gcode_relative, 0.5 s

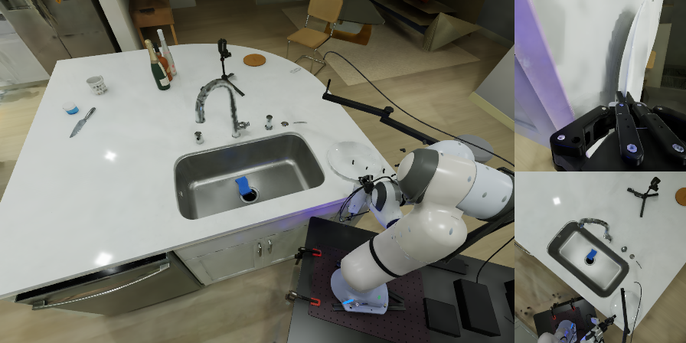R 465 -7 30, 87 22 -45, 43 11 89, 5. Camera -308 298 978, 58 17 -80, 27 -96 0

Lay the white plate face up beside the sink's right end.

G91 G1 X0.3 Y-0.3 Z0.4 A-0.3 B0.2 C0.0 S0.2
